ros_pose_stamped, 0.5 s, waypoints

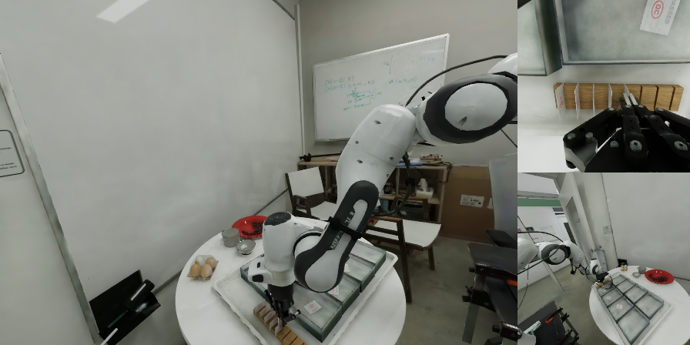R 652 152 44, 3 1 -100, -96 29 -2, 2. Camera 400 572 628, 55 -80 -24, -83 -55 -9
pose: {position: {x: 0.6520, y: 0.1524, z: 0.0437}, orientation: {x: -0.595, y: 0.803, z: -0.002, w: 0.014}}
gripper: {position: 0.0016}

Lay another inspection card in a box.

pose: {position: {x: 0.6532, y: 0.1530, z: 0.0880}, orientation: {x: -0.597, y: 0.802, z: 0.002, w: 0.012}}
gripper: {position: 0.0000}
